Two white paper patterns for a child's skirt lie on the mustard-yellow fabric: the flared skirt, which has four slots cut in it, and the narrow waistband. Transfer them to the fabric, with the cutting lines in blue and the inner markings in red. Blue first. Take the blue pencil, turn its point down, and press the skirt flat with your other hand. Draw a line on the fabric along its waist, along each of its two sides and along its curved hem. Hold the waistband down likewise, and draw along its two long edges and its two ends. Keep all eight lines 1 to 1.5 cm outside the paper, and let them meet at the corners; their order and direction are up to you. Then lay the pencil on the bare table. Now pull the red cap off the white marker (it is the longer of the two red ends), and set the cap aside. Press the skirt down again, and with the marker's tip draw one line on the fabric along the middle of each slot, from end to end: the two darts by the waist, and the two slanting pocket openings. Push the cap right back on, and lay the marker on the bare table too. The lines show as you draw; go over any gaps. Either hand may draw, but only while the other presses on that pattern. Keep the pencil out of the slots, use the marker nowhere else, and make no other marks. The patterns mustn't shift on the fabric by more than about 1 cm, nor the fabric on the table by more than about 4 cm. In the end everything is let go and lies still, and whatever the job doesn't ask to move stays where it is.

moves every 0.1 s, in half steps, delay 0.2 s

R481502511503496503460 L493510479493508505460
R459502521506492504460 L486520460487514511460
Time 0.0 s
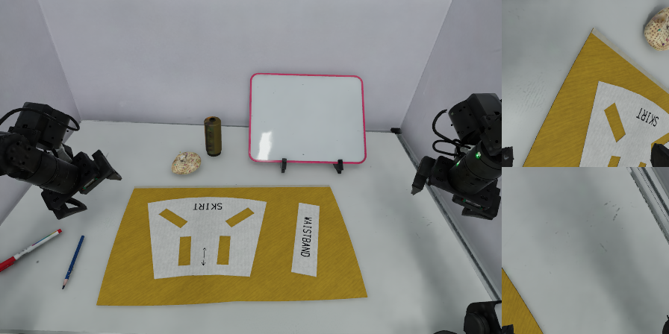C541 R602616362508593536587511452095 L425627372524583550574451547095

R432508531508478510460 L481522447481522518462
R412512534507466514460 L477520442476528521487
R432508529507472512460 L478510457483524517492
R435508526509466514467 L473502461481526518500
R432510524509458514485 L473496465480530520500
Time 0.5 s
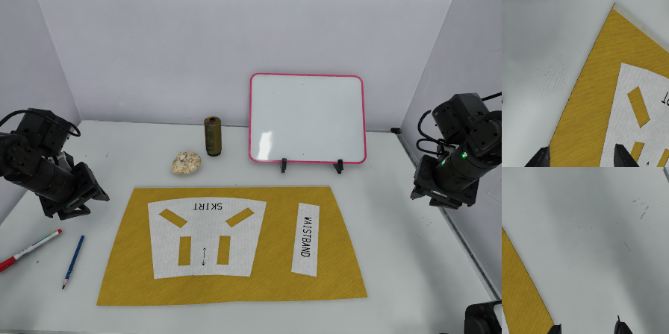C541 R594617365501593537591515461025 L424631365522589539581461544045

R420512527511448517500 L470496464477534523500
R413512529511442519500 L469498460473538527500
R411512530513440519500 L465502457472538529500
R408510529514438521500 L464500453472538529500
R406508528516438520500 L466500459473534527500
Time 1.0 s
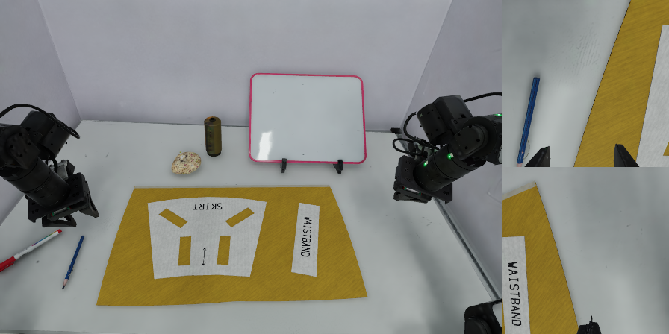C541 R583620369485591539596524482000 L419634357516596522591477534045

R406508528514438522500 L469498462477532523500
R407508525516438522500 L475498471480528520500
R407506525514436522500 L479496476483526517500
R406504523517436524500 L482494481490520512500
R404500524517436524500 L485492482493514509500
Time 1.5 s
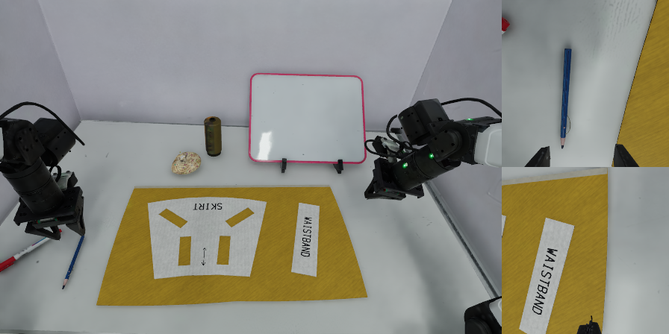C541 R568625373462587532592535517000 L414636349504600503598496518045

R403490526520436527500 L490490489498508505500
R401482531521436529500 L493490492497506503500
R400476534522436530500 L495490493
R401476531522436530500 L498490494
R401478527519436529500 L497490497
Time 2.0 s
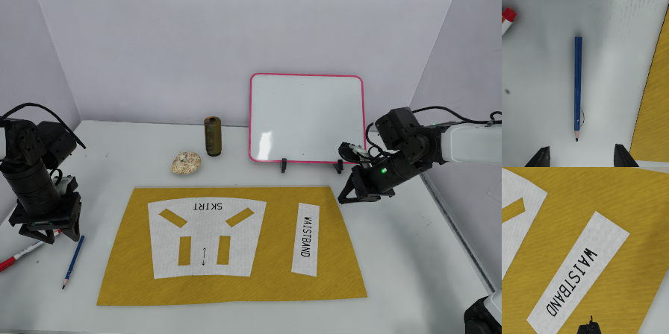C541 R556630375446582519580542542000 L413637347501600500599499513045

R404482522519436529500 L497490497
R405482519517436530500 L497490499
R409486514515436531500 L499490503
R412486508511436530500 L499490504
R414488503508436529500 L501490508
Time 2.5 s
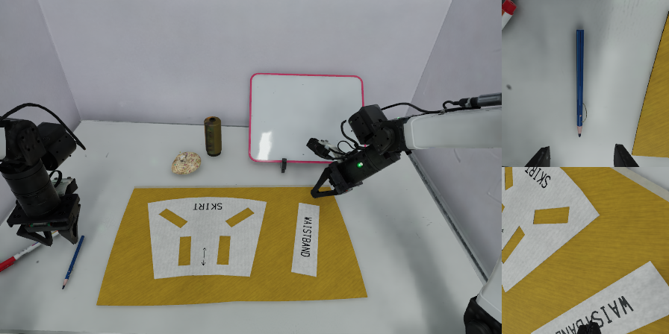C541 R542633381433574504556547568000 L412637346500600497599500512044

R415488499506438530500 L501492508
R416488496506440528500 L500496506
R419488499503444526500
R424488502502450525500
R443484495499462522500
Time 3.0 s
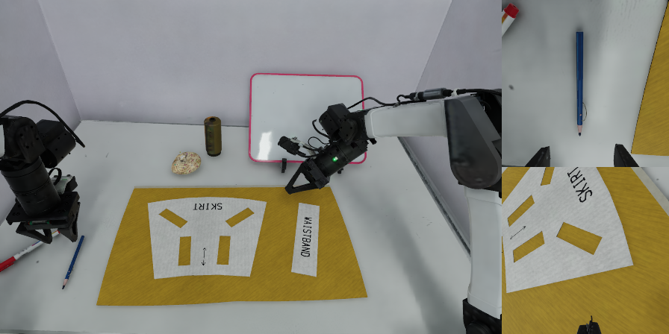C541 R528635387427566484526548584000 L412635346500600498599500511044

R454484489498472518500
R459482487497480514500
R456478495499482515500
R456482495498484513500
R463484492496486512500
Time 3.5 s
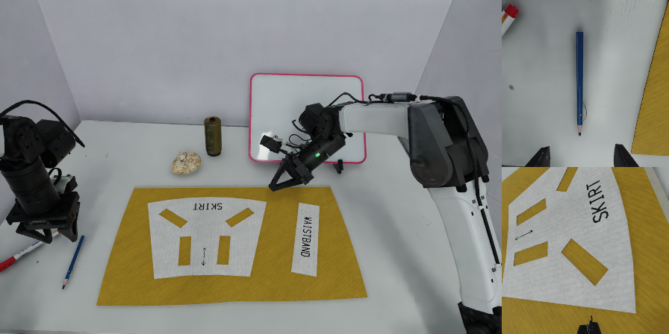C541 R518637391427562473507546589000 L412635346500600498599500511044

R471484489496490512500
R473482489496492512500
R471482489496492512500
R468482493498492511500
R466482493498492511500
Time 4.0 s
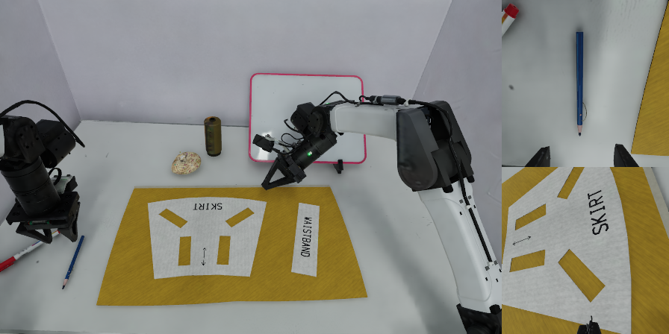C541 R515638392427562471503545589000 L412635346500600498599500511044

R473482491495492510500
R479480488495494510500
R483480489495494508500
R484480486495494508500
R484480486495494508500
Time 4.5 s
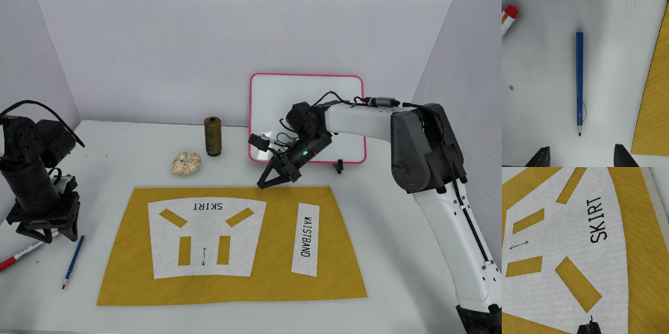C541 R512638393427561471502544590000 L412635347500600499599500511044

R484480486495494510500
R487484488497494510500
R490488491498496507500
R494492496
R497496499
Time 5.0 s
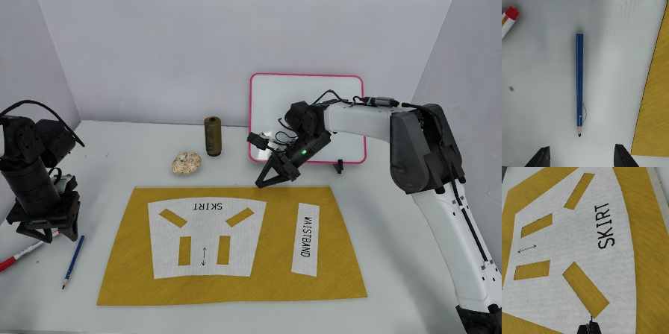C541 R511636391425559468499546589000 L412635347500600499599500511044

hold
hold
hold
L502514506502502499489
L501528515506504498489
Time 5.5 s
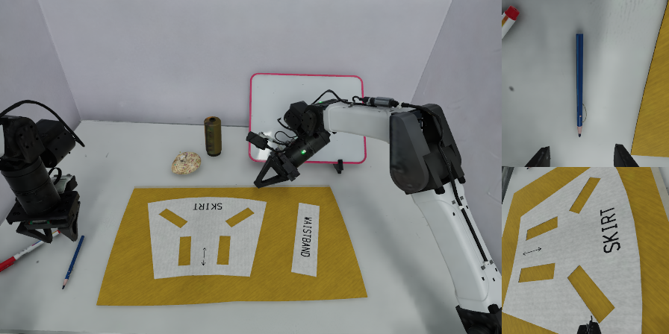C541 R510635391425557468497547588000 L412635347500600499599500511044

L500556513499504498493
L496578501493504498500
L497574492487504500500
L498570490487504500500
L500558494491504499500
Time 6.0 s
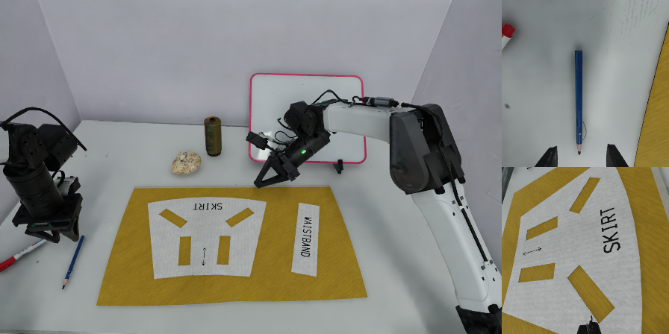C541 R510635391425557468497547588000 L412642349501600500599500511034

L501556491491504499500
L500548487491502499500
L501542485491502499500
L500538483491502499500
L501540480491502499500
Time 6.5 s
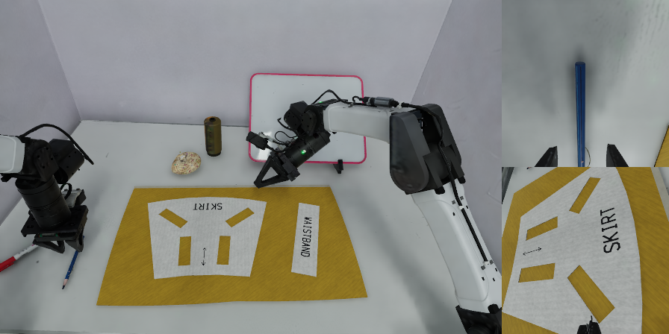C541 R510635391425557468497547588000 L412649350500600498599500510034

L500540477489502500500
L501534478489502500500
L501532478489502500500
L500534477489502500500
L501532474489502500500
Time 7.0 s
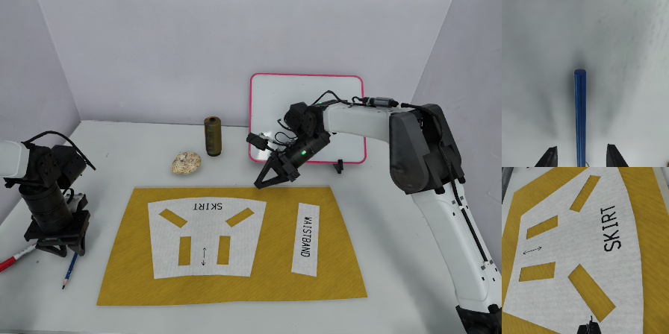C541 R510636390425557467497547588000 L411652350500600498599500510034

L501528474489502500500
L500522477489502500500
L501520478491502499500
L501520478489502500500
L501516478491502499500
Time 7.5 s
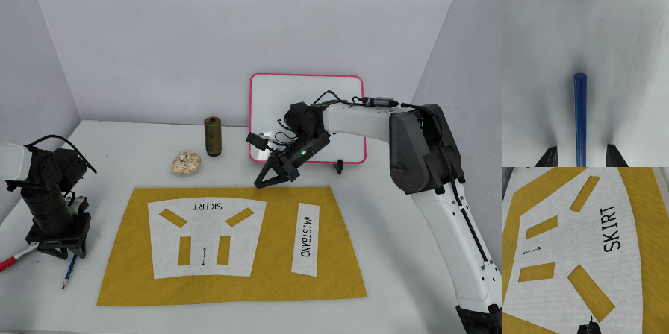C541 R510636390425557467497547588000 L411654349500600497600500510034

L502510487493502498500
L502508489
L502508489
L502508489
L502508489
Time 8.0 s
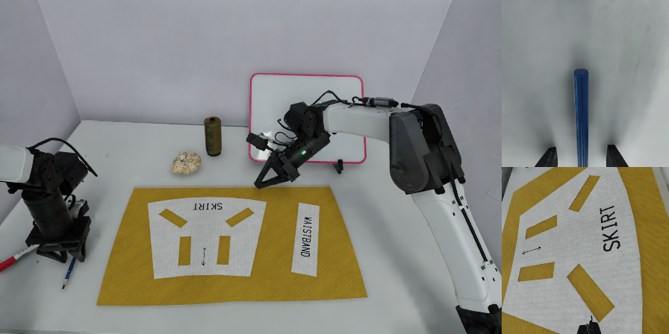C541 R510636390425558467497547588000 L411655348500600495600500509034

L502508489
L502508489
L502508489
L502508489
L502508489
L502508489
L502508489496500499465
L502508489496500499465
L502506489496500499480
L502502487496500499494
L502502487496500499494
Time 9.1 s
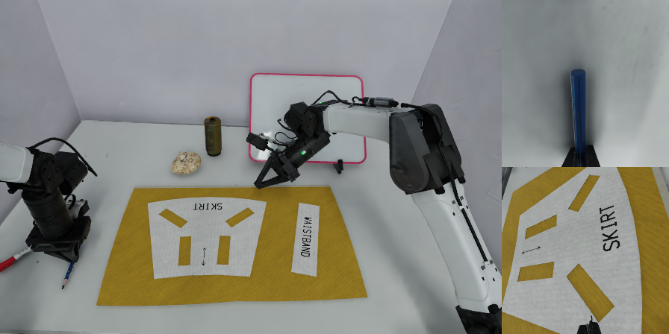C541 R510636390425558468498547588000 L411655348500600495600500509006

L500502487496500499494
R492512513508500505500 L501476480491496499494
R484526525516500509500 L501450472487494500494
R486536520514500510500 L520434491495496498494
R491544510509500507500 L540420515504500494494
R497548499 L560412549521502493494
R499536498 L555426546521502493494
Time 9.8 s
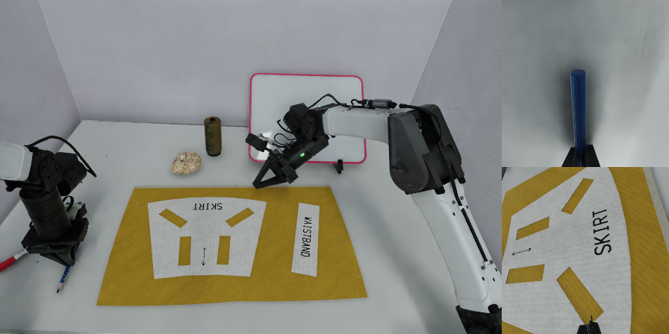C541 R509639392423557470496542591000 L411653345500599490600501509006

R498532501498500501500 L564434543524506489495
R496530501497500499500 L571442538526508489494
R497536499495500498500 L585440546531512487494
R499546496492500496500 L598434554538516482494
R501554496490500495500 L601432563545516477494
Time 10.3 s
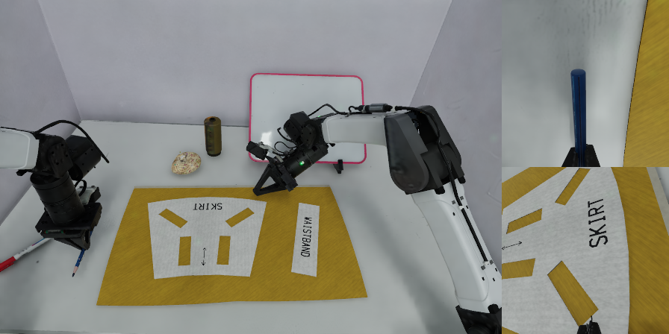C541 R510643392423557471496541591000 L422646350503600498600497502006

R502560493489498493500 L593434564545514477494
R503568490487498494500 L598432567547514477494
R503572490485500493500 L603430567546516475494
R503566490487500494500 L599430562544514476494
R503560490487500494500 L604426565548516474494
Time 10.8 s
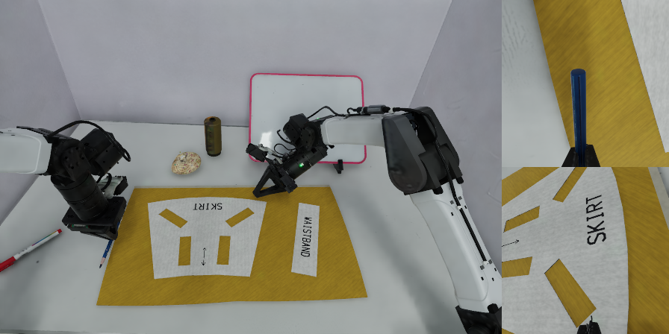C541 R510646391423557470497542590000 L435642354510599511599491489006

R503558490489498493500 L608420565549516472494
R503560490487498494500 L601420563549516472494
R503556490490500495500 L606416564551516471494
R502550493490500495500 L608414563553518470494
R502540493492500496500 L599418558549516472494
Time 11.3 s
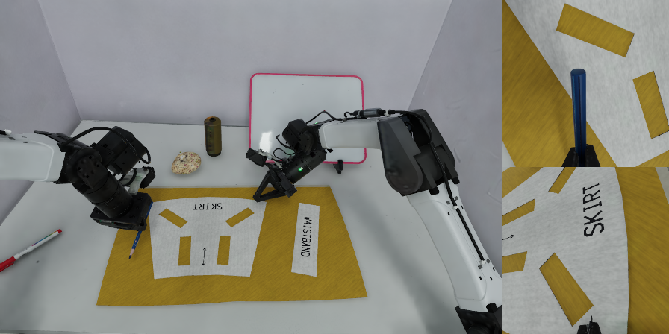C541 R510649391424557469497545589000 L450639359521594525596485475006

R502540493492500496500 L605418556549518472494
R502540493492500496500 L607420555551520471494
R502540493492500496500 L596426548546518475494
R502538493492498496500 L602432546548520474494
R502532493492498496500 L604436546548522474494
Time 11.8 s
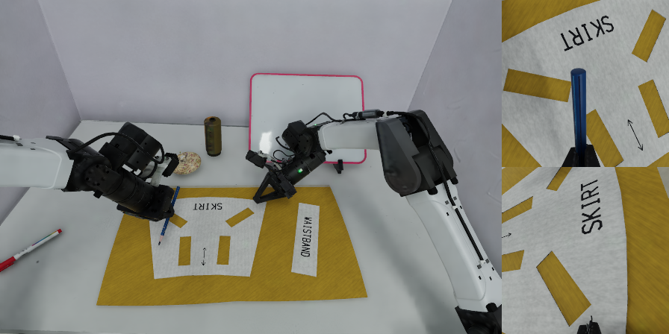C541 R510650391424557469497545589000 L465633365536585539590480460006

R501516496 L590440542543518478494
R502512499 L596440538546522475494
R502512499 L600438536548522474494
R502512499 L588440532544518476494
R504512499 L596442529546522473494
